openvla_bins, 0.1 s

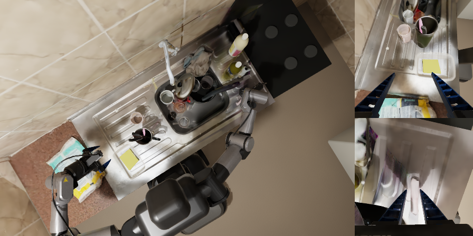R 443 -138 1410, 12 -9 99, 69 72 -2, 34. L -416 204 1193, 43 -34 84, 65 76 -3, 95. Camera 1423, 0 -4 -100

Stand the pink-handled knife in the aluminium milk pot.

127 128 128 128 128 128 89 128 128 128 128 128 128 241
